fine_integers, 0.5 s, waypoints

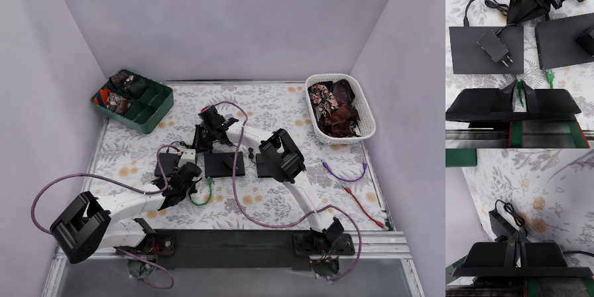R 369 168 20, 14 70 -70, 14 -72 -68, 0. L 226 165 27, 70 -7 -71, -9 -100 1, 12. Camera -188 19 950, 52 2 -85, 0 -100 -2
36864,16825,1956,-23593,-955,-2339,0,22555,16462,2685,28663,-1211,11782,1163

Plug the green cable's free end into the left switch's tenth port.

35499,16788,1428,-23685,-1011,-1756,0,25211,15706,4162,27756,-416,13129,0
